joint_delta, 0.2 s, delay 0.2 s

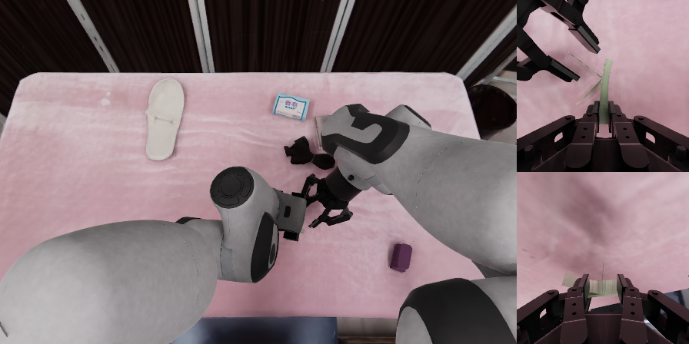R joints 13 22 -11 -128 39 116 -30, 425 -137 73, -40 50 -77, -70 -71 -10, 33. L joints -23 15 -15 -143 -35 169 52, 405 -65 68, 7 -28 -96, -98 17 -12, 10. Camera 217 -14 849, 38 0 -93, 4 -100 1

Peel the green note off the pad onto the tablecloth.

R500500500500500500500499 L481479520486525483469490
